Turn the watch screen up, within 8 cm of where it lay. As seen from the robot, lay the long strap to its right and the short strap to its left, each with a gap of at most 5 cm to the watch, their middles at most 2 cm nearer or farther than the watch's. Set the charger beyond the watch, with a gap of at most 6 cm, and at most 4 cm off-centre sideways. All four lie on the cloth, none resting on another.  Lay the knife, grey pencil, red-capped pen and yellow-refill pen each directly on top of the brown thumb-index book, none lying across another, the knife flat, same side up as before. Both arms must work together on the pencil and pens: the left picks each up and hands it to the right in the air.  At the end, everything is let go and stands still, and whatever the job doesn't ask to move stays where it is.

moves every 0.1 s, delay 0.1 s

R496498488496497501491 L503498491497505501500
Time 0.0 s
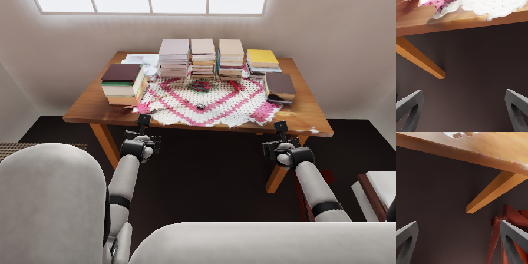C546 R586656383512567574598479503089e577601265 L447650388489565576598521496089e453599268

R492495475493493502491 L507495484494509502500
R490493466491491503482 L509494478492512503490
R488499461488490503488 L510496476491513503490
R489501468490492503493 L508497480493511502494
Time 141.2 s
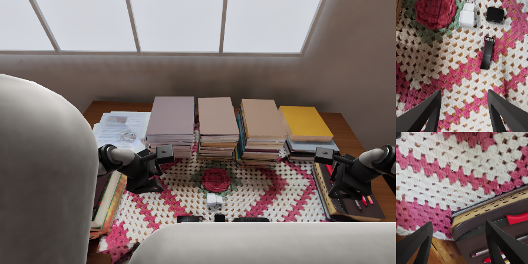C547 R601636322485598509549500587057e618522260 L476631322548587509517501402050e414532260

hold
hold
hold
hold
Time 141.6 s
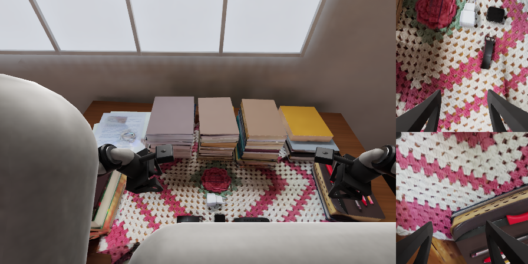C547 R601636322485598509549500587057e618522260 L476631322548587509518501402050e414532260

hold
hold
hold
hold
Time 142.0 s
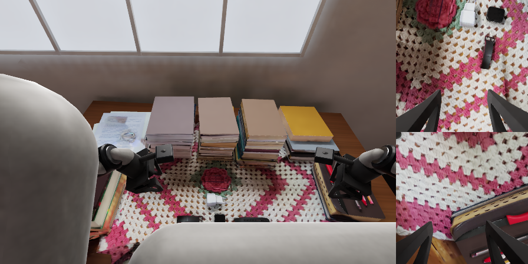C547 R601636322485598509549500587057e618522260 L476631322548587509518501402050e414532260

hold
hold
hold
hold
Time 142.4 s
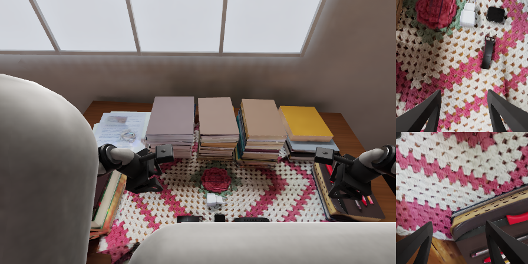C547 R601636322485598509549500587057e618522260 L476631322548587509518501402050e414532260

done
